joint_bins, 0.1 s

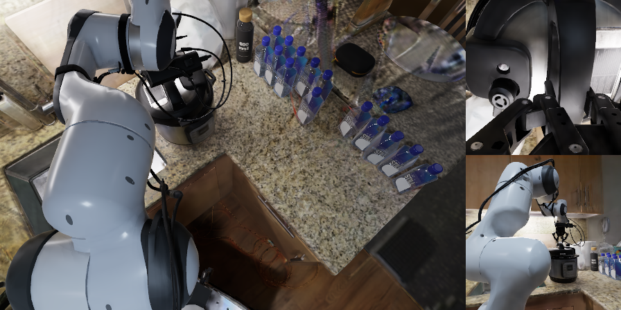R joints 30 20 -1 -84 8 113 -27, 603 375 444, 9 17 -98, -81 58 2, 31. Camera 235 -37 1068, 35 18 -92, 45 -89 0

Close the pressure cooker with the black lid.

128 128 128 128 128 128 128 1
